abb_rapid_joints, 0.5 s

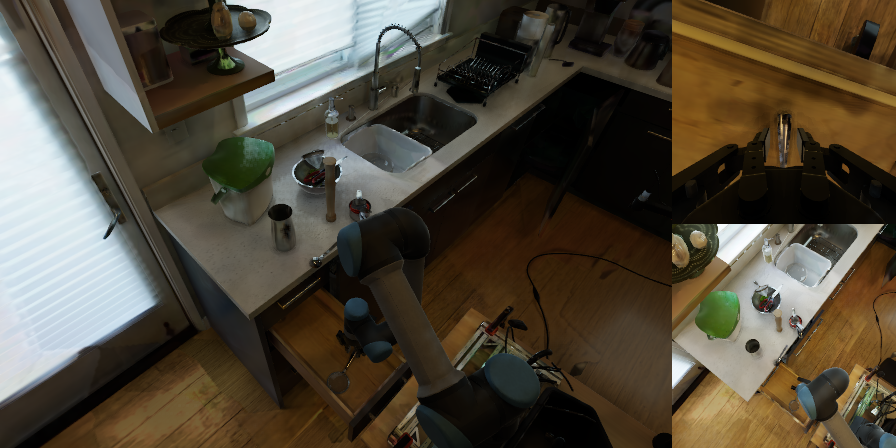R joints -195 -24 124 -190 -90 57, 440 17 -277, 0 0 -100, -95 -31 0, 31. Camera 15 514 1079, 50 -48 -73, -69 -72 0
MoveAbsJ [-195.5,-24.2,124.2,-189.8,-90.0,56.5], vmax, fine, tool0;
g_MoveTo 31.0;

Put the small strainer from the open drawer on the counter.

MoveAbsJ [-195.7,-23.0,123.7,-190.6,-89.8,56.3], vmax, fine, tool0;
